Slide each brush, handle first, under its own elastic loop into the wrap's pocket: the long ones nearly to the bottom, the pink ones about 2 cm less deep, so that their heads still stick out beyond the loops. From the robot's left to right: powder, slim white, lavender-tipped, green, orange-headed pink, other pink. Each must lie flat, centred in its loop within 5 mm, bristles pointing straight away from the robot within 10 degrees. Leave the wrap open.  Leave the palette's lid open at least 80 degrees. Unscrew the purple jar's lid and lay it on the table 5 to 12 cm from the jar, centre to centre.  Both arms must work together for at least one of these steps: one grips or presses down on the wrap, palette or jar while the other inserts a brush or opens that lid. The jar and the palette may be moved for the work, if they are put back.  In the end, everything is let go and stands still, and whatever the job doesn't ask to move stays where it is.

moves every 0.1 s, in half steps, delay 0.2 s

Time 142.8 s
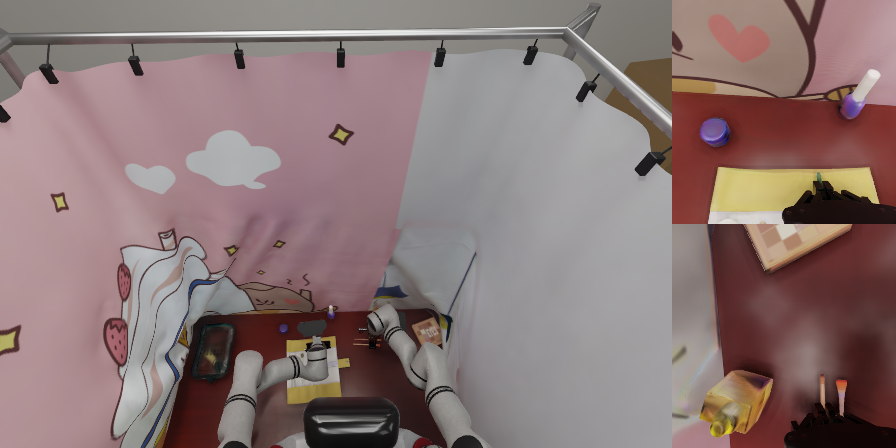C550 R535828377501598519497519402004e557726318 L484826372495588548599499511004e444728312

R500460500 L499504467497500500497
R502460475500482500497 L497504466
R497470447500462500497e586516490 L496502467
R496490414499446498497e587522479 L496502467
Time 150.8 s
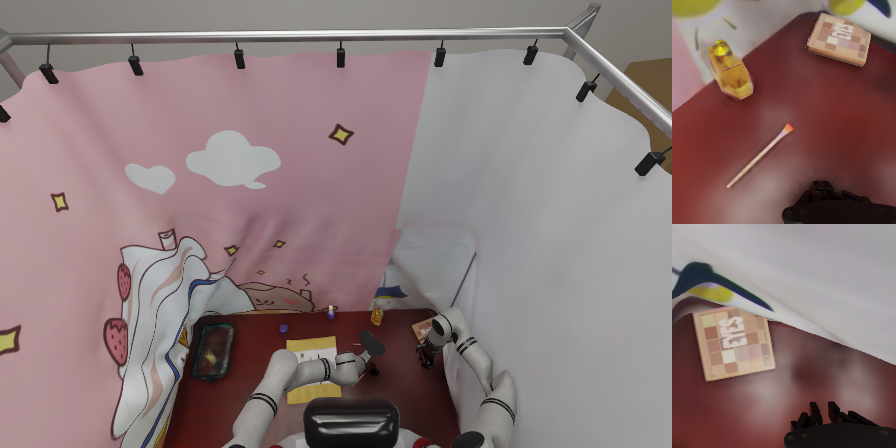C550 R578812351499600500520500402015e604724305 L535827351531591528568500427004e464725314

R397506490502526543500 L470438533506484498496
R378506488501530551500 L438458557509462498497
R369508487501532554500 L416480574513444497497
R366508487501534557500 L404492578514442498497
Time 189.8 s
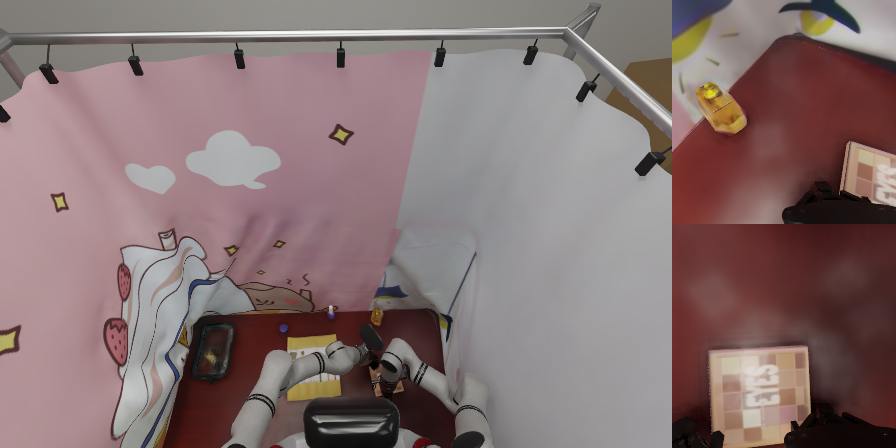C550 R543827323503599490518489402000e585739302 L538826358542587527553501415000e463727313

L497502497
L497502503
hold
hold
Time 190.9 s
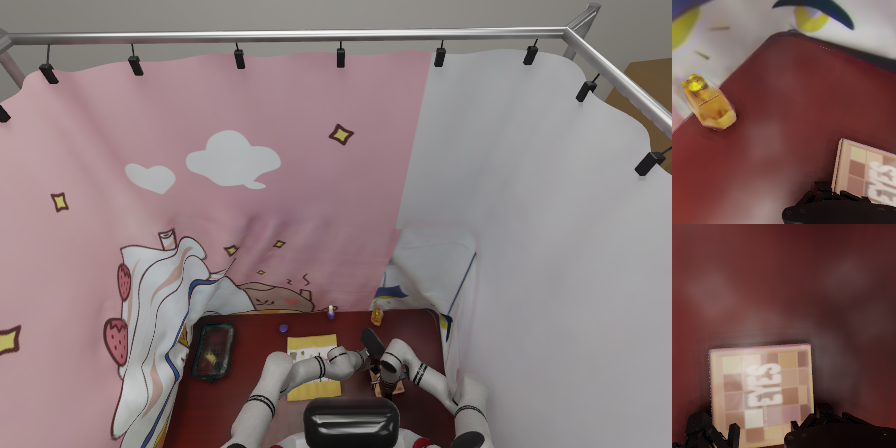C550 R543828323503599489519489402000e585739302 L539827355542587527553500415000e463728312

R502490514
R500480513504500502500
R499478514513500503500
R500482513521502503500
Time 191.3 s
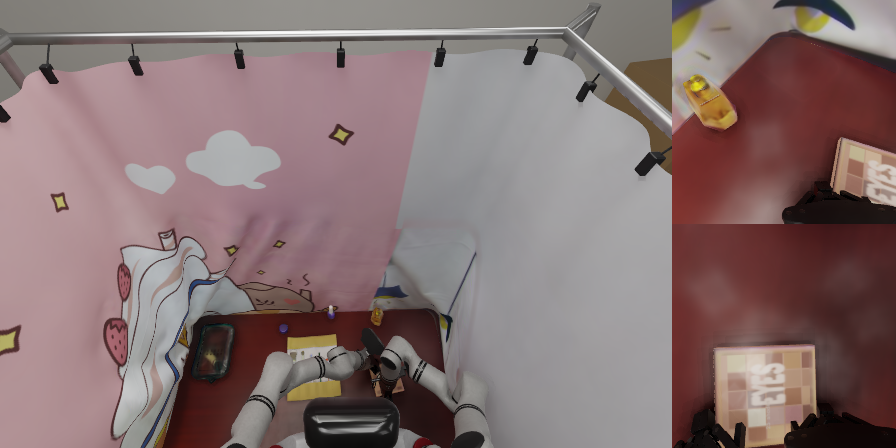C550 R543827324502599489521489403000e585739303 L539827355542587527553501415000e463728312

R502488514534500506500
R503494516545500510500
R504494517549502511500
R504492517550502510500
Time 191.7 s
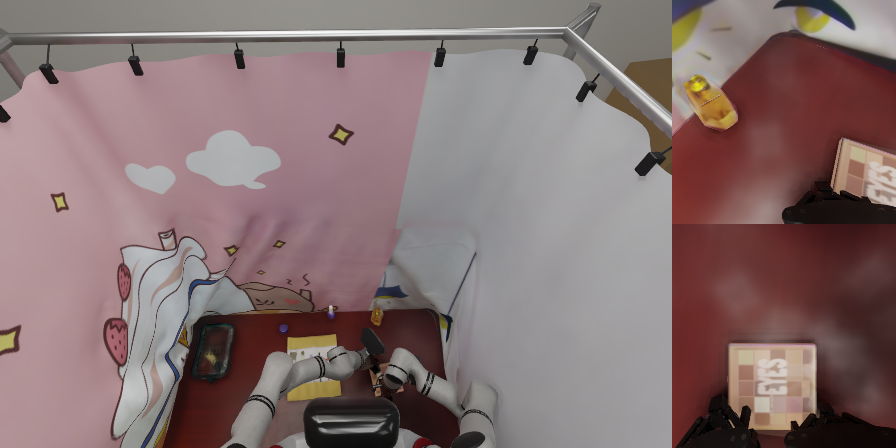C550 R542824325499600507521507402000e591740296 L539827355542587527553501415000e463728312

R504492517552502509500
R503492513550500510500
R505494506540500508500
R507494505529500504500 L498500504
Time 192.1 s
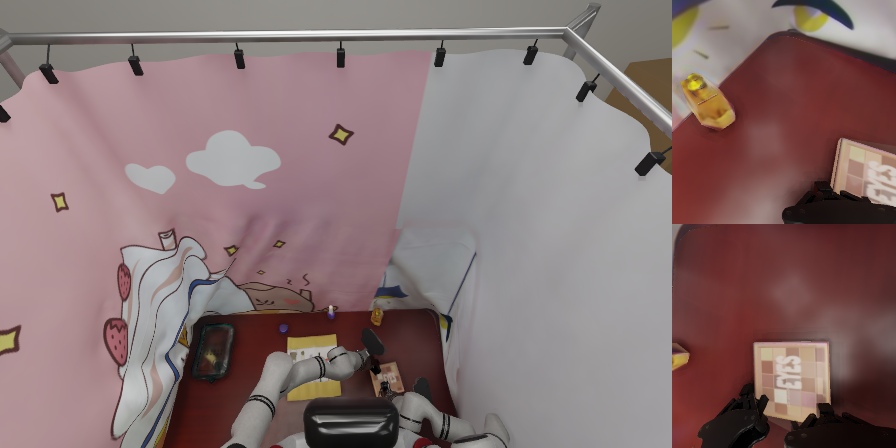C550 R542822328491590542518543412000e599744278 L539827354542587526553500415000e463728312

R505498503514500501500 L498500504
R506500500e498500473
R504502502e497502481
hold
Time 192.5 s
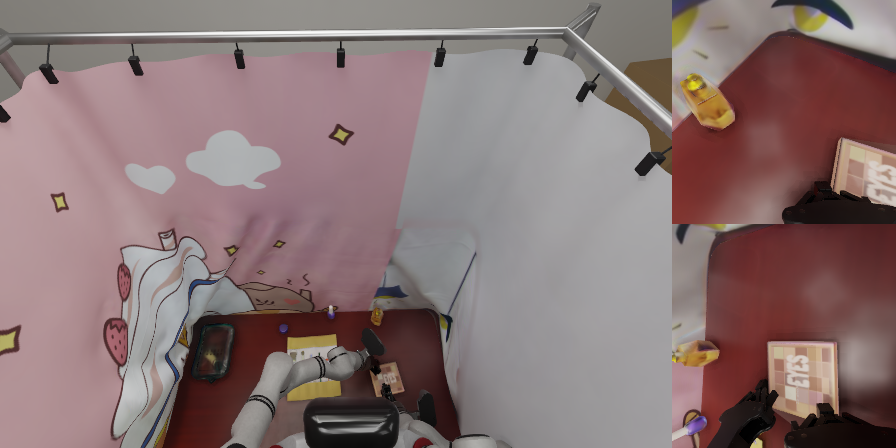C550 R542821329488581557517558421000e602744265 L539827355542587526553500415000e463728312

hold
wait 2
L490478503
L480458507
L443444504
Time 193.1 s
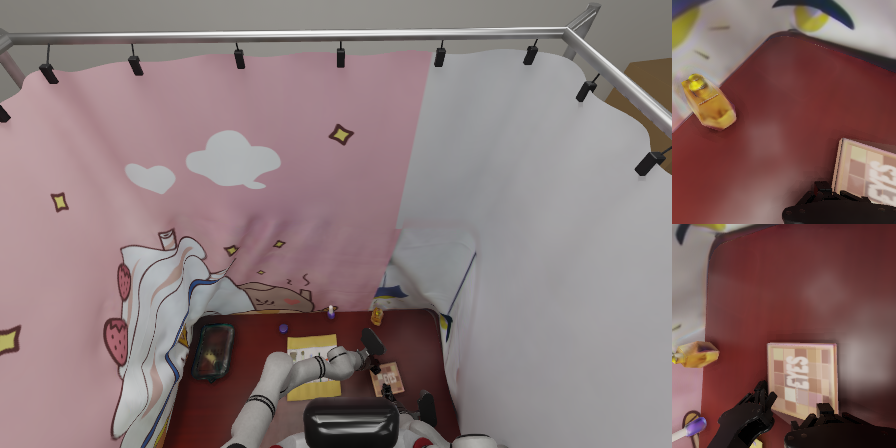C550 R542822329488581557517558421000e601744263 L539826354542587526553500415000e461727313

L416438490
R499478508e498502494 L382454503500484503540
R497458515e498502501 L367468515498468504540
R492448528503502503500 L360486529497458505540
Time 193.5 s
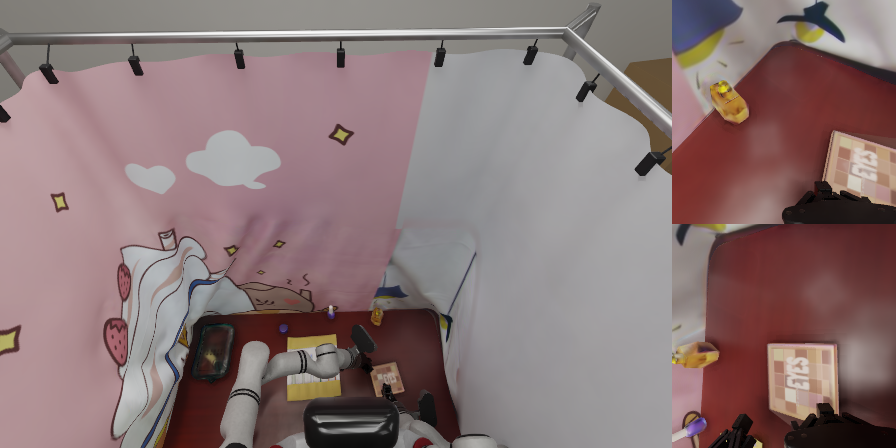C550 R543821329488581557517558421000e601744263 L528815352543586526555499416005e446722317

R491446539504502502500 L366496537497454505521
R488450552506500500500 L365502538495452507508e435514463
R485456554 L368500535494452505500e441516461
R485466560 L365502532493450504500
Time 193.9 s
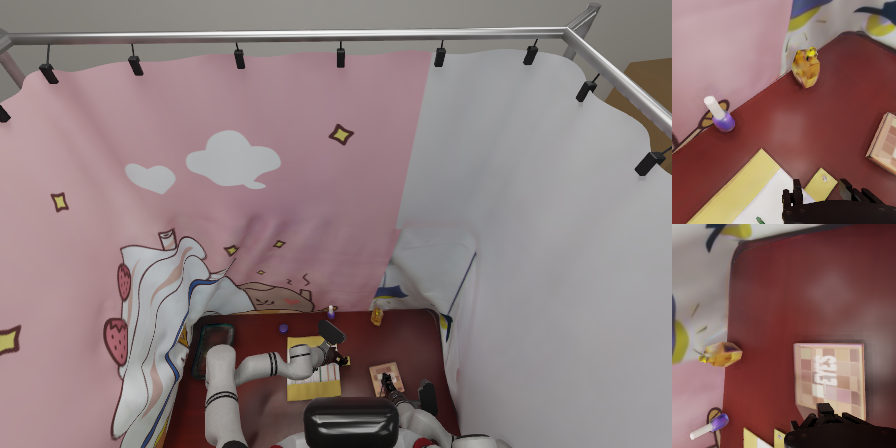C550 R542811336488580559516560422000e600745267 L501812358531588535577498437049e428720313

R482474562e476506546 L365502532494450505500
R485486554e477506535 L368500533495450504500
R484494543 L368500533495450504500
R494494502 L378500529494456505500
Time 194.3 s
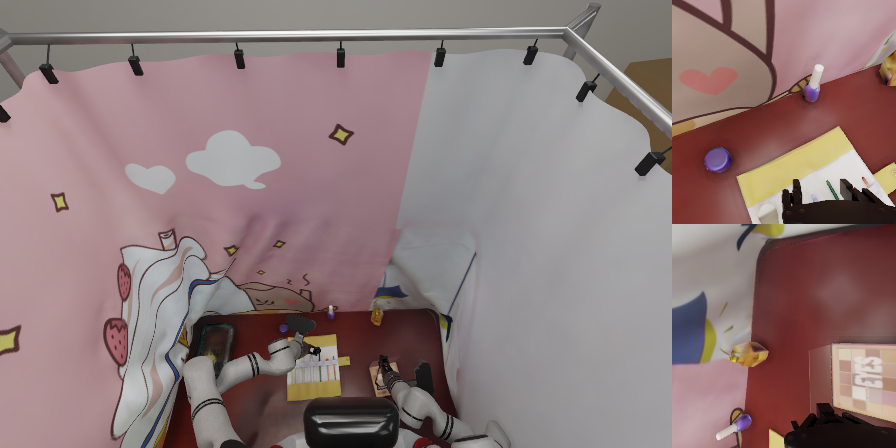C550 R539804349488579560517561423000e597746276 L474812365515591539595498468049e418721307

R503492466 L397500527495462504500e486504486
R507506440491494495540 L432498518498474501500e493508488
R506514432480490488540 L458502506497484500500
R486528428458474475540 L484500503497494500500
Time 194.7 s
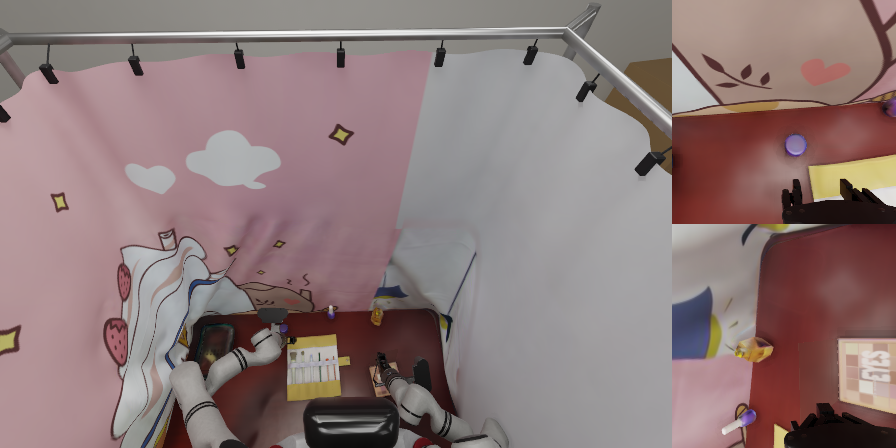C550 R538803347487580559518560422005e595746279 L452812371501592539600500497049e413720304

R468538428440460466531 L493498504
R460532437441460471518
R462528443448466473508
R474518459465476480500
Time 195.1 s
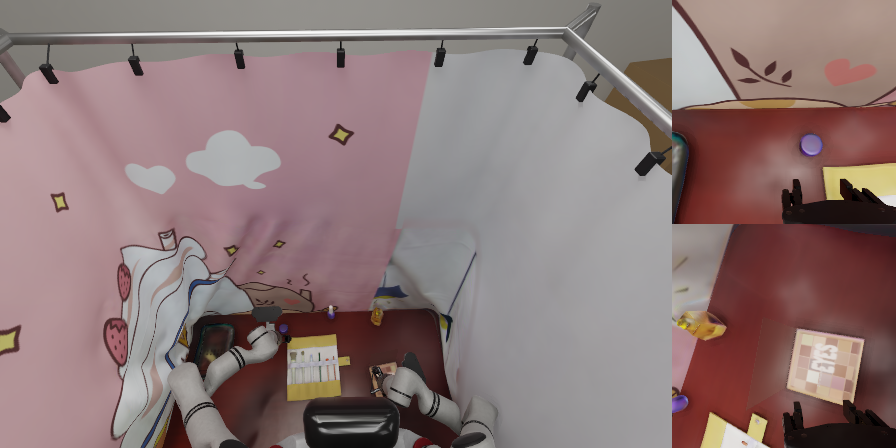C550 R536810333496596528543527414055e587745292 L448812371500593537600500502049e413721303

R477510472477484488500
R493506488489492493500
R496500495e499490514
Re506492510
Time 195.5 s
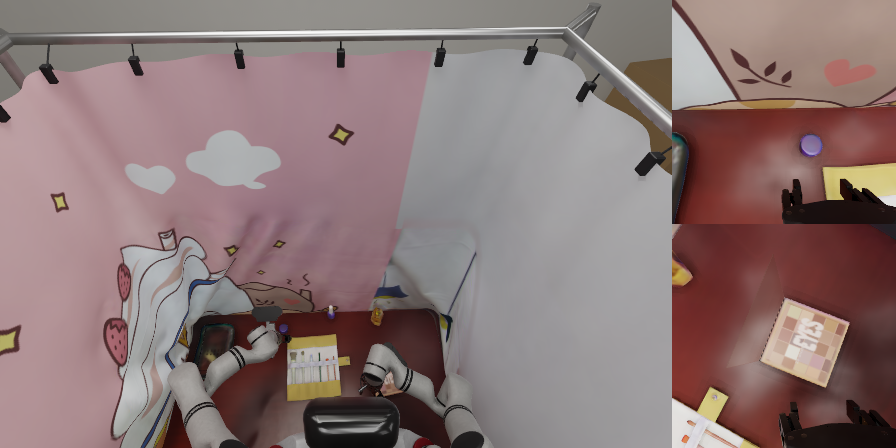C550 R531814326506600505558501418060e575741303 L448812371499593537600500502049e413721303

hold
hold
hold
hold
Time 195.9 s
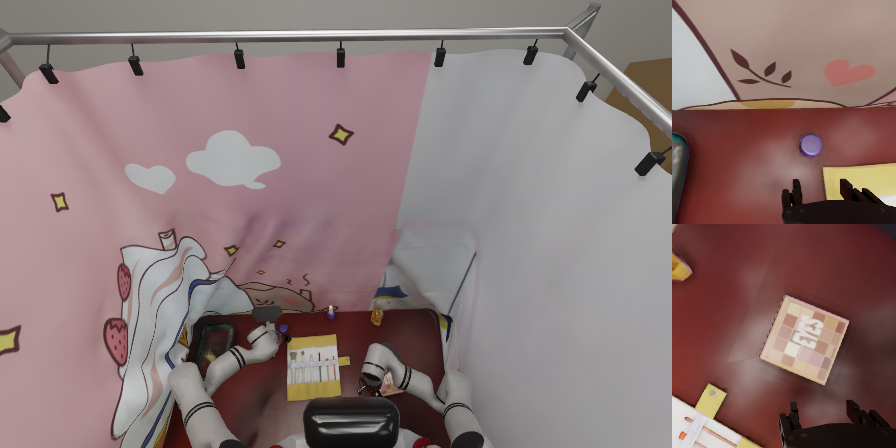C550 R531814325506600504559500419060e575740305 L448812371499593537600500502049e414721304

R512518508 L499506517
R521536516 L500514531
R524552516499504498500 L510520549
R519560513 L515526561
R516544513e515494503 L512528552502500499495
R512522514e515488511 L515528534500500497495
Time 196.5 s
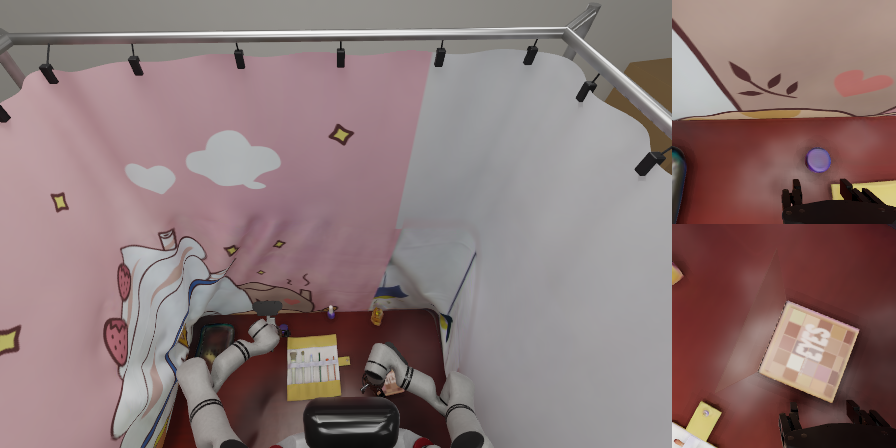C550 R534822328506600504558500419060e577740304 L447816379498593537600501502049e418721307

R527506529 L512530521
R538502533500496500500 L510530515
R551500538 L509518505502500499479
R552500537500498500500 L508506501502500499479
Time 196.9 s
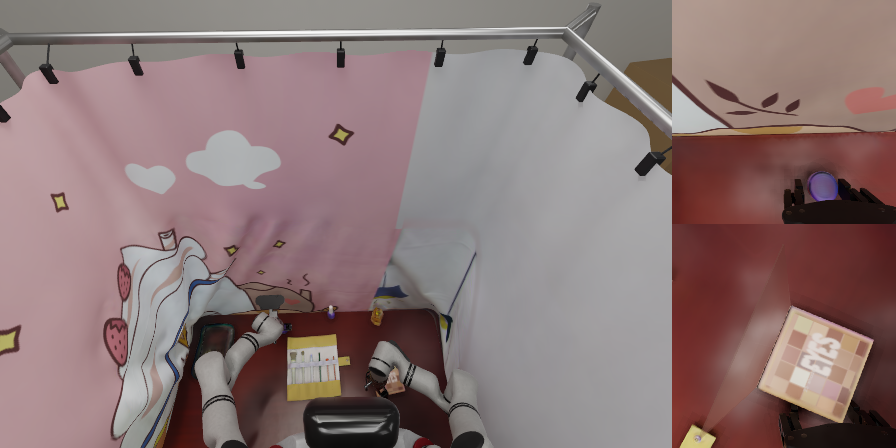C550 R538826332506600504559500419060e580739305 L447822386498593537600501502045e427723311

R555502537500496500500 L506502500502500499487
R553502539 L503502497500500500490
R555500540502498499500 L503502497500500500490
R552500540503496497500 L503502497500500500490
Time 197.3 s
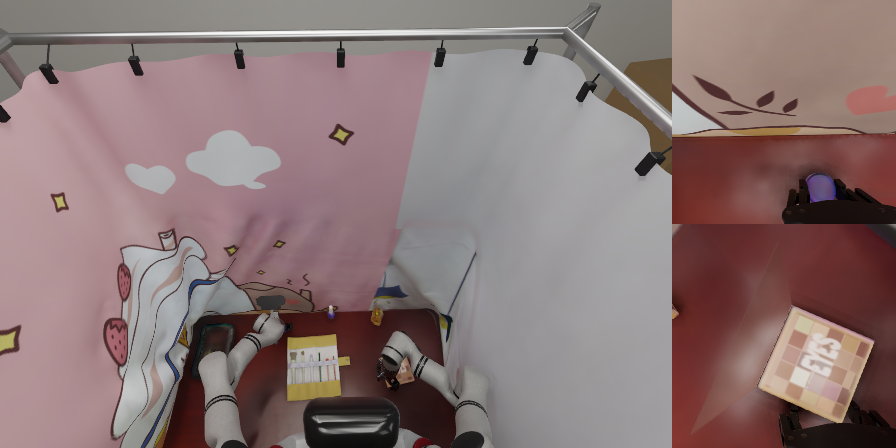C550 R548826340506600504562500421060e586736306 L448823387499592538600500503034e428724311

R550500541503496497500 L503502497
R549498543503498495500
R549498545503498495500
R546498545505496496500
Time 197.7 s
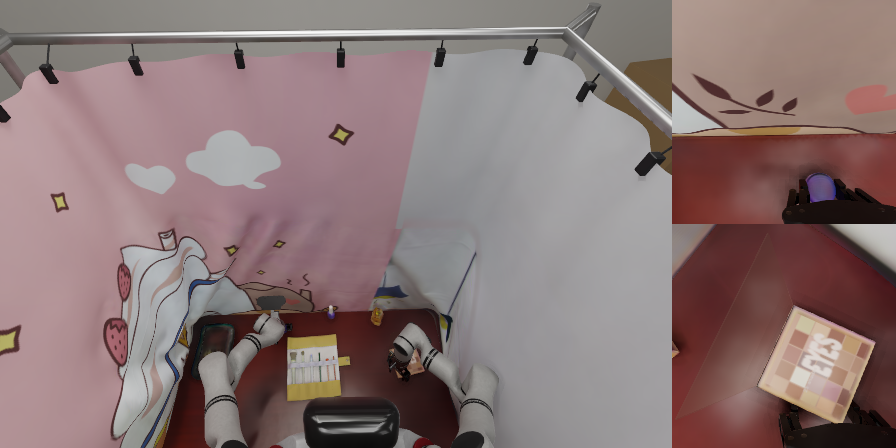C550 R559827348507600506564500423060e590733308 L448823387499592538600500503034e428724311

R549498545505496496500
R547498544505496496500
R540496542505498496500
R535498536503498497500
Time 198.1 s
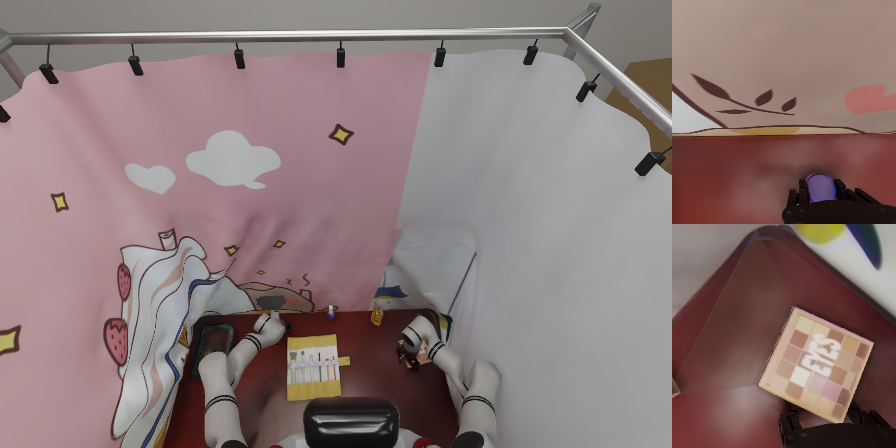C550 R569827357510599509567499426060e591730310 L448823387499592538600500503034e428724311

R518498521
R506498508
hold
hold
